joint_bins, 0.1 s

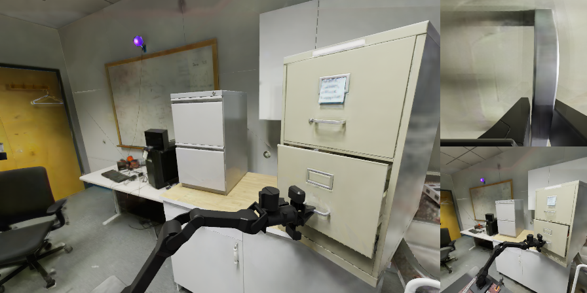R joints -41 127 108 16 3 -91, 495 -451 219, 72 -70 -4, 3 -2 100, 7. Camera -168 -488 614, 82 52 -24, 53 -85 -5

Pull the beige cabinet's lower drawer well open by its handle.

127 125 123 129 127 128 0
